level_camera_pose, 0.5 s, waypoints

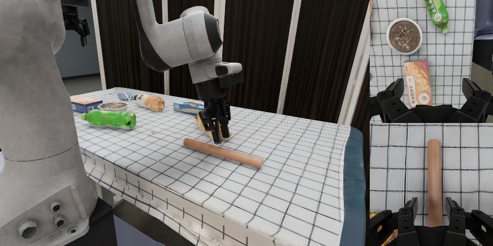R 103 247 573, 25 95 -17, -58 0 -82, 42. L -438 15 916, 2 100 -2, -60 0 -80, 85. Camera 310, 0 35 94, 100 0 0
R526562393525595483442500418042 L391504479502600498440500420085

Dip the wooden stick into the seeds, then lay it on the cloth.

R525543391528594481444500417085
